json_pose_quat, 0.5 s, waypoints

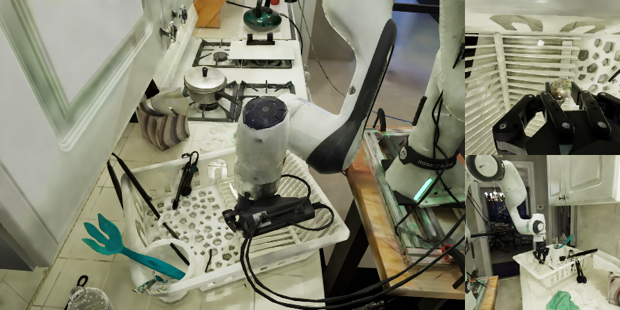R 454 229 60, 1 -4 -100, 92 40 -1, 38. Camera 474 644 684, 4 -73 -68, -100 -6 0
{"arm": {"position": [0.454, 0.229, 0.060], "rotation": [0.015, 0.546, 0.838, -0.014], "gripper": 0.038}}

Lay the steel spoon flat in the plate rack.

{"arm": {"position": [0.455, 0.240, 0.059], "rotation": [0.013, 0.547, 0.837, -0.003], "gripper": 0.000}}
